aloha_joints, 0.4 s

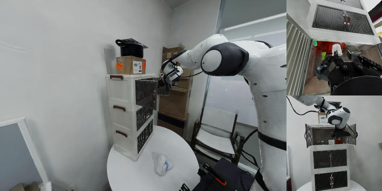R joints -3 21 -16 -91 63 124 -90, 767 -85 649, 60 52 -61, -65 76 0, 42. Camera 71 404 831, 84 -48 -26, -50 -87 -2
[-0.058, 0.362, -0.272, -1.584, 1.099, 2.168, -1.571, 0.48]

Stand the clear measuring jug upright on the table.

[-0.065, 0.379, -0.256, -1.559, 1.127, 2.173, -1.576, 0.49]
